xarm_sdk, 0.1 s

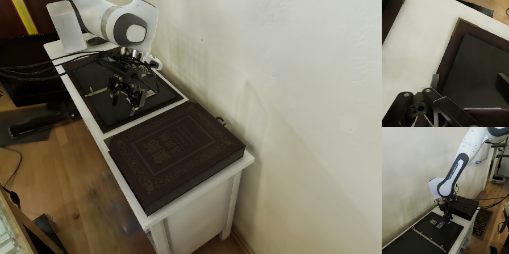R 476 48 33, -45 4 -89, -19 97 14, 76. Camera 182 -589 570, 50 52 -69, 70 -72 -3
arm.set_servo_cartesian([476.0, 48.0, 33.3, 171.2, -25.5, -164.9])
arm.set_gripper_position(734)

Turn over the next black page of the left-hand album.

arm.set_servo_cartesian([479.2, 44.5, 21.9, 172.7, -24.4, -165.1])
arm.set_gripper_position(728)
